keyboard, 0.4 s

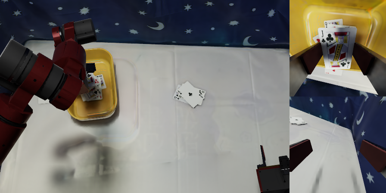R 409 1087 271, 2 35 94, 95 -29 9, 92. L -203 1096 505, 6 100 5, 22 4 -97, 55. Camera 1186, 0 93 38, 100 0 0

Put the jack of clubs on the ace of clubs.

L> d36 r7 s3 i1 e1 l1 x4
